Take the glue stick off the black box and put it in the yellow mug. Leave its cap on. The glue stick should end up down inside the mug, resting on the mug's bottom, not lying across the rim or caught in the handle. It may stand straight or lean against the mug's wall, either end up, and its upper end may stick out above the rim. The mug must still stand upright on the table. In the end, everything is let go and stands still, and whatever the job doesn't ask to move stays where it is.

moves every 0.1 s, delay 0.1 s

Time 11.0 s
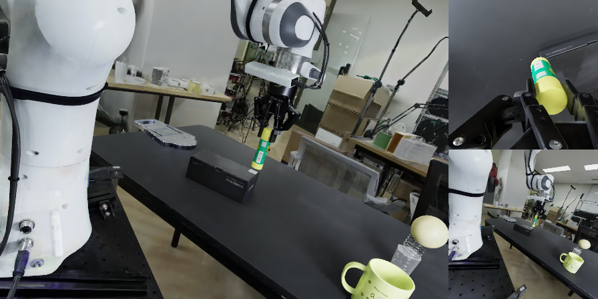C520 R541555442501600499430502572032e466429372

R522492466
R516493473
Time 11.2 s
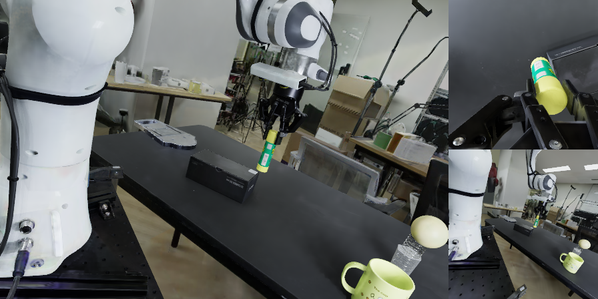C520 R545555437501600498430502571032e467428371

R517493472
R519494472502498501490
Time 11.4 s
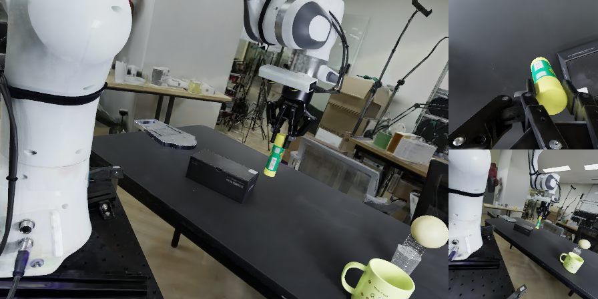C520 R549554433501600498430502572032e467428370

R524493468502498501490
R518494476
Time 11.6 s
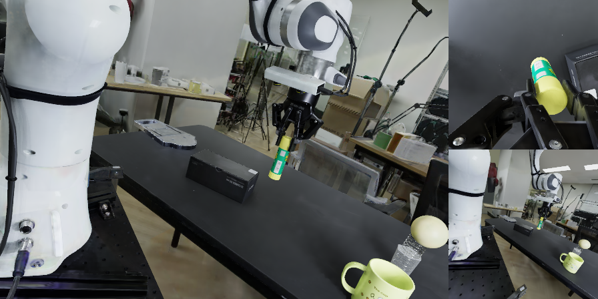C520 R552554428501600498430502571032e468428369

R521494476503499501490
R523494476503499501490
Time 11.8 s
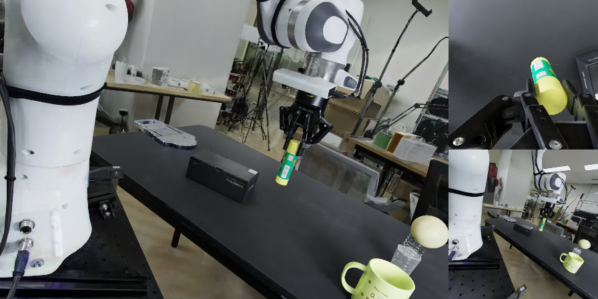C520 R555554424500600498430502571032e468428368

R529495472
R523496479
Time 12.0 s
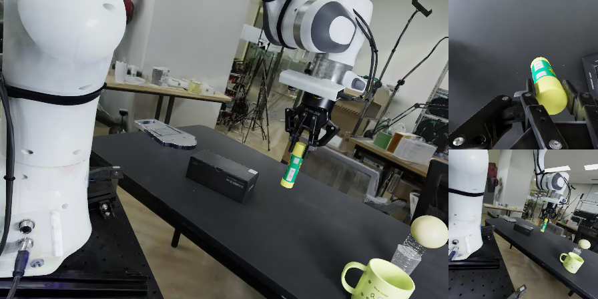C520 R559553419500600499430501571032e469428368

R525498479
R527500478
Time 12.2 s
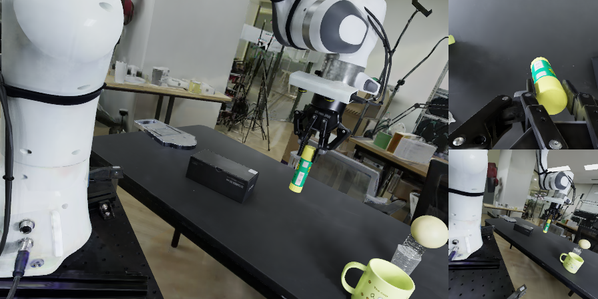C520 R562552415500600499430501572032e470429367

R532501474
R526501480
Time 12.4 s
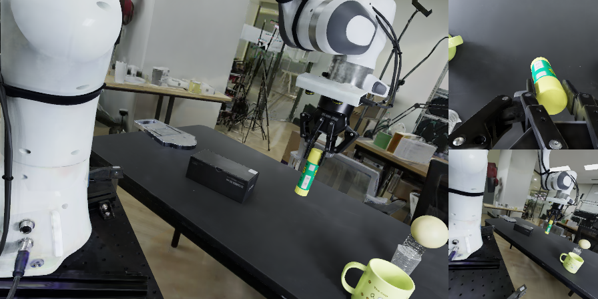C520 R566552411500600499430501571032e471429367

R528502479
R529502478
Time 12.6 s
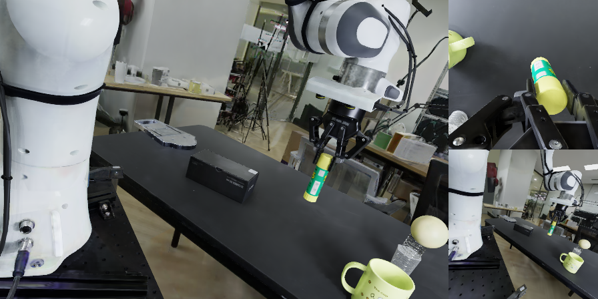C520 R570553407500600499430501572032e473430366

R533502474
R527501481
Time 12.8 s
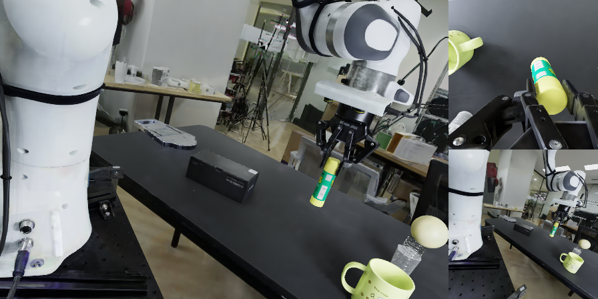C520 R574553402500600499430501571032e475430366

R529502479
R530503478
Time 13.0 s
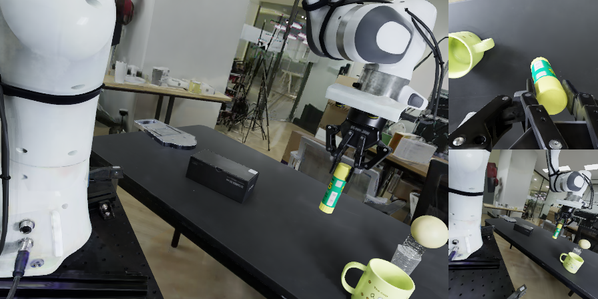C520 R577553398500600499430501572032e477431366

R534503474
R528503480
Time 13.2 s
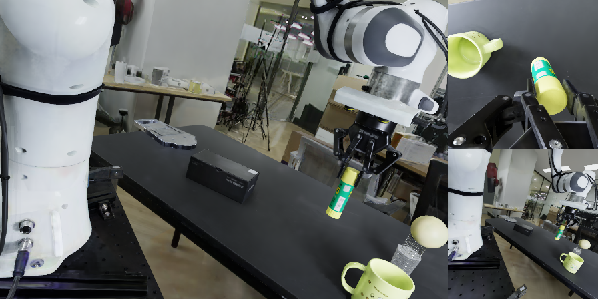C520 R581553394500600499430501571032e479432366

R529503479
R531504478
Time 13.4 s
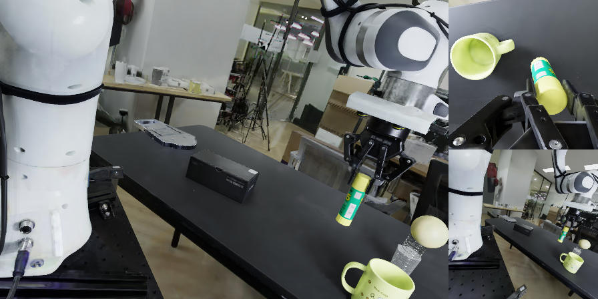C520 R585554390500600499430501572032e481433366

R535504474
R529504480
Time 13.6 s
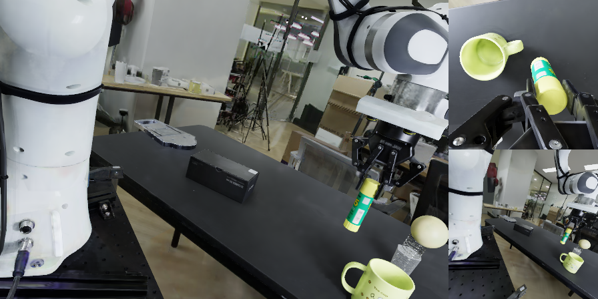C520 R589554386500600499430501571032e484434365

R530505479
R529506480
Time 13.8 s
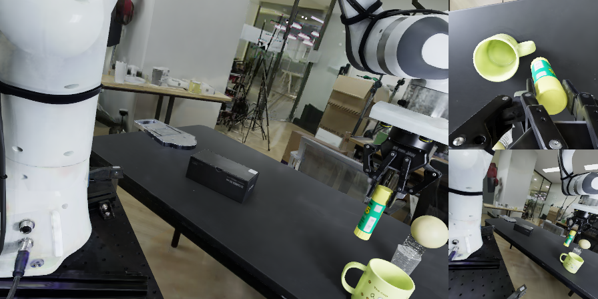C520 R592555382500600499430501572032e486436365

R530505480
R528505481
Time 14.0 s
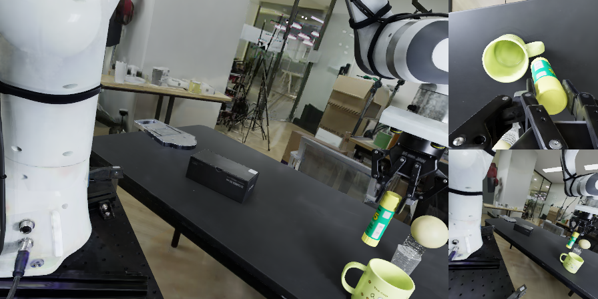C520 R596555378499600499430501572032e489437365

R523504487
R520504490
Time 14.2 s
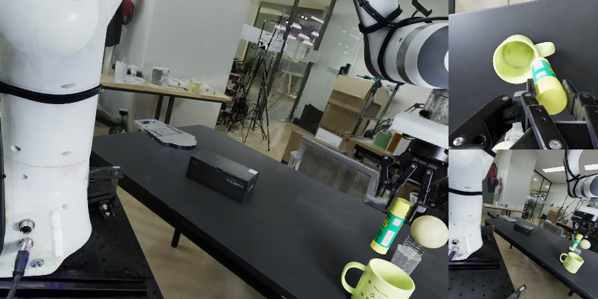C520 R599556375499600499430501572032e491439364

R517503493
R515503493
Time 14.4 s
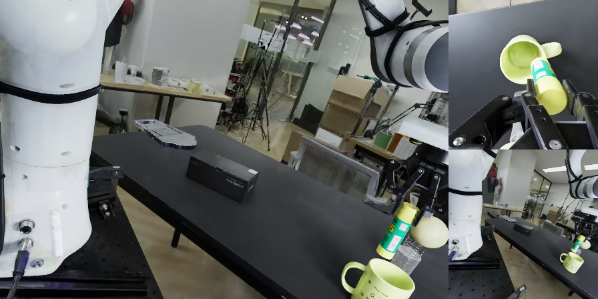C520 R601556374499600498430501571032e493440364

R514502494
R513502494
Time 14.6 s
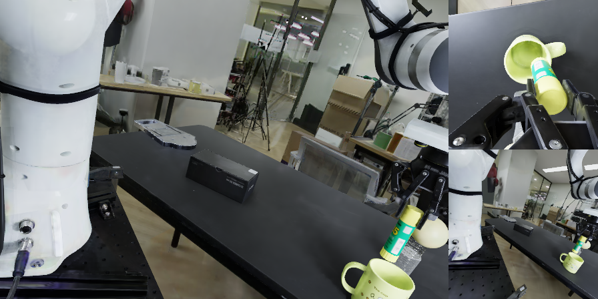C520 R602557372499600498430501571032e494441364

R513502494
R512502494
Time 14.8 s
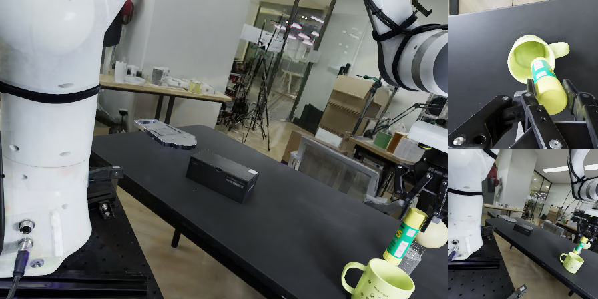C520 R603557371499600498430501571032e495441364

R512502495
R510502497
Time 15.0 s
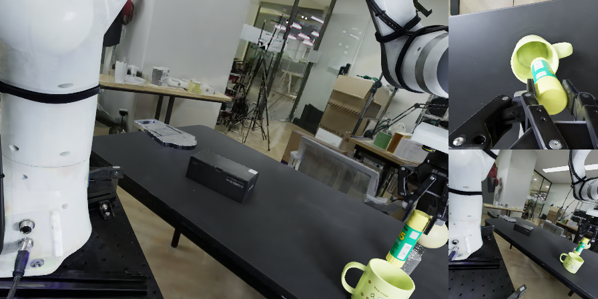C520 R604557370499600498430501571032e495442364

R508501500
R506501501
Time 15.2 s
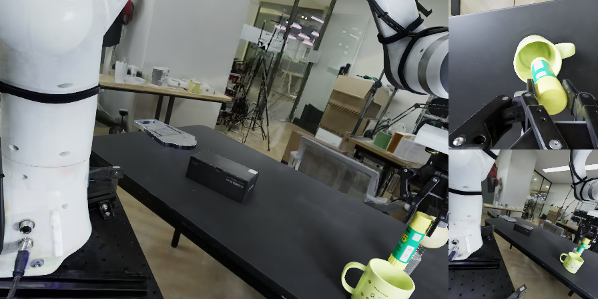C520 R605557370499600498430501571032e496442364

R505500502
R505500501503499499490
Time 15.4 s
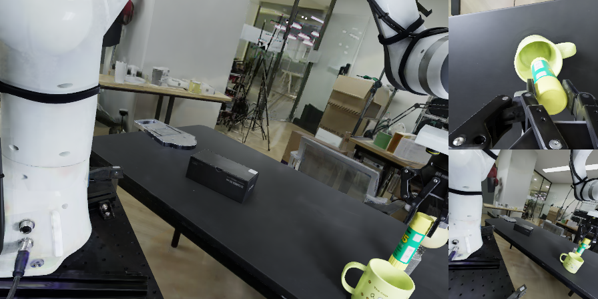C520 R605558370499600498430501571032e496442364

R505500501503499499490
R504500501
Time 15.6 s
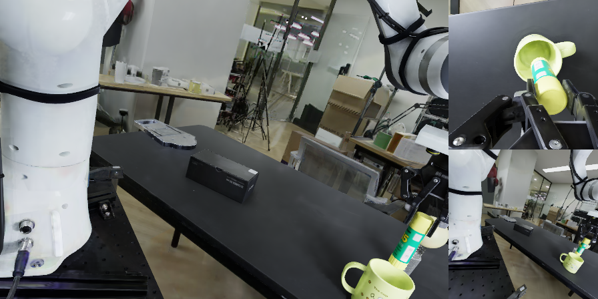C520 R605557370499600500430500571032e496442364

R503501500
R502501501
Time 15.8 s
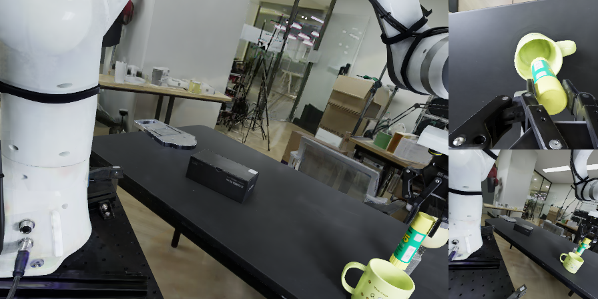C520 R605557370499600501429499571032e496442363

R502501501
R502500502
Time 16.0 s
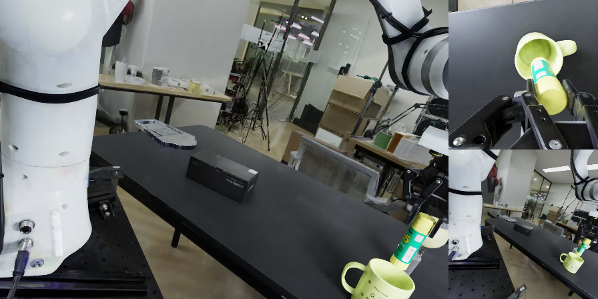C520 R606557370499600501429499571032e497443363

R501500502
hold
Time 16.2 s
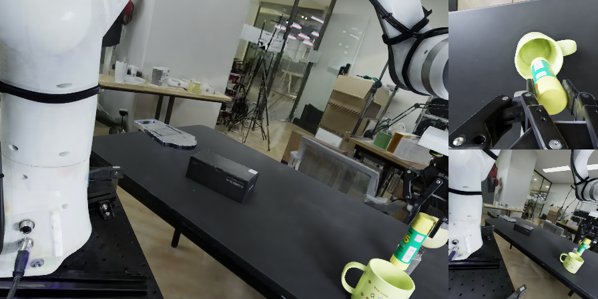C520 R606557370499600501429499571032e497443363

hold
hold
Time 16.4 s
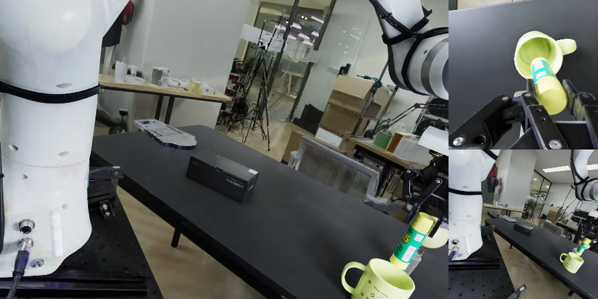C520 R606557370500600501429499571032e497443363

hold
hold
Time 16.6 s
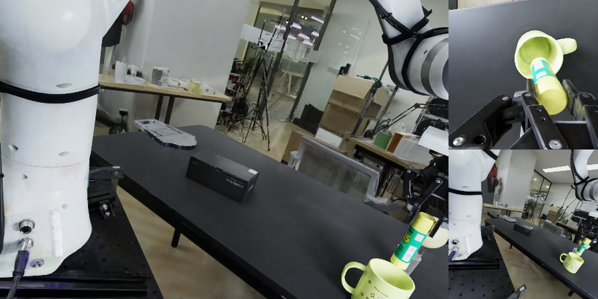C520 R606557370500600501429499571032e497443363

R498510499
R496521499
R496535499
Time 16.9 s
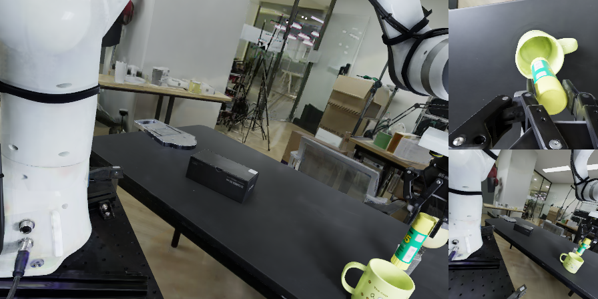C520 R606559370500600501429499571032e497443363

R495545499
R496539499
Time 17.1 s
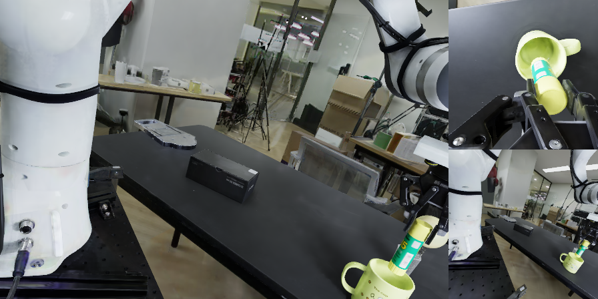C520 R606565370500600501430499571032e499445364

R496537499
R497531499
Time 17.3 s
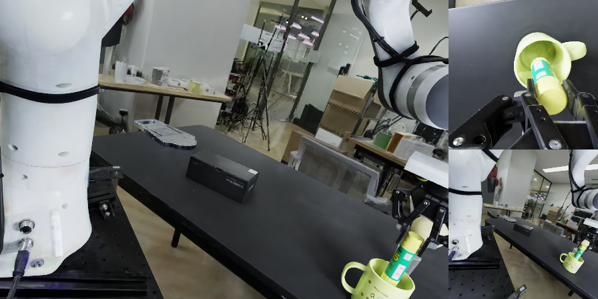C520 R606571370500600501430499571032e502447364

R497527500
R497524500
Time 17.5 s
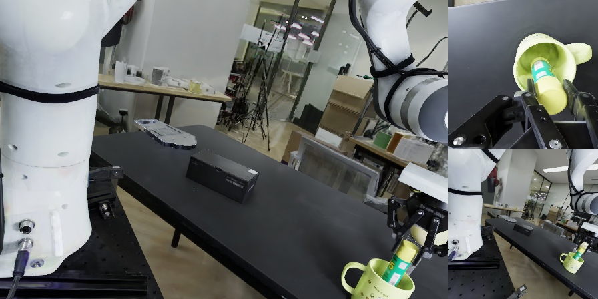C520 R606576370500600501430499571032e504449365

R497515500
R497512500
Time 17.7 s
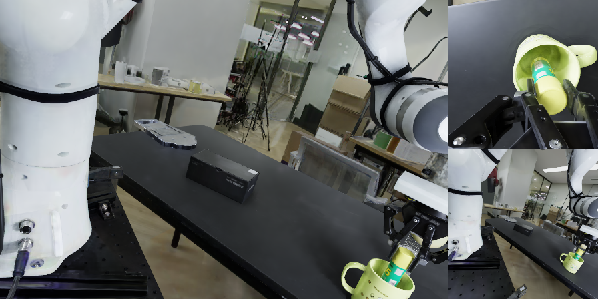C520 R606579370500600501430499571032e505451365

R497510500
R497509500
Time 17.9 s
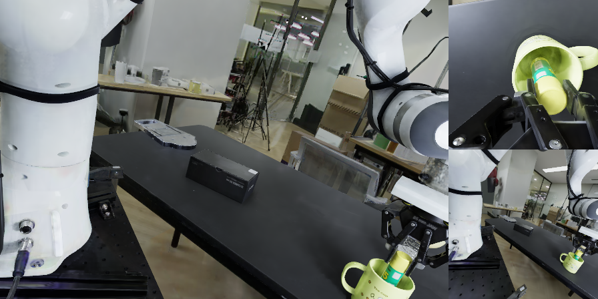C520 R606581370500600501430499571032e505452365

R497510500
R497510500
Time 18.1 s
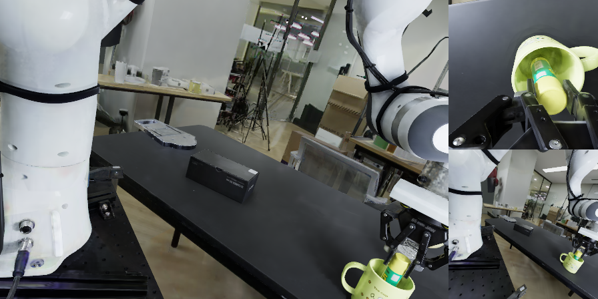C520 R606582370500600501430499571032e506452365

R497510500
R498510500
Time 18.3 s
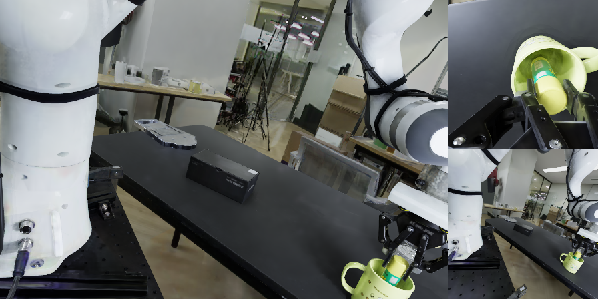C520 R606584370500600501430499571032e507453365

R498507500
R498504500
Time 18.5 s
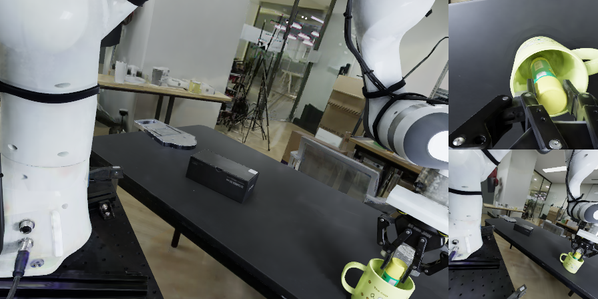C520 R606585370500600501430499571032e507454365

hold
hold
